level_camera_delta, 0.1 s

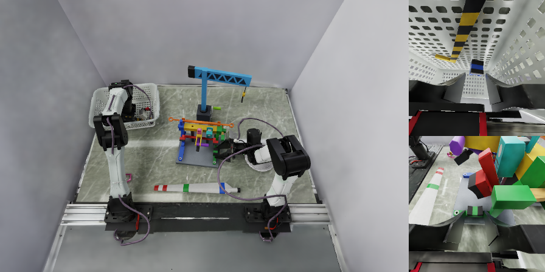R 85 901 435, -98 17 8, 8 1 100, 47. L -447 901 630, -32 95 -2, 16 4 -99, 54. Camera 952, 2 86 50, 100 -2 0

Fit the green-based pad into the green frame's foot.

R501498499501500500501 L494514499500499500501
